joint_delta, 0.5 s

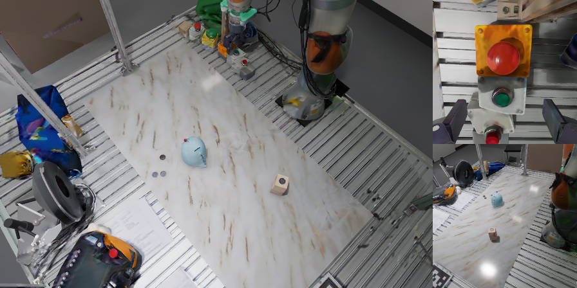R joints -73 18 -6 -117 -2 44 11, 68 -403 95, -5 -2 -100, -100 -7 5, 87. Camera 842 320 1121, -31 -33 -89, -76 65 2

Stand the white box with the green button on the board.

R427536558498514474482501
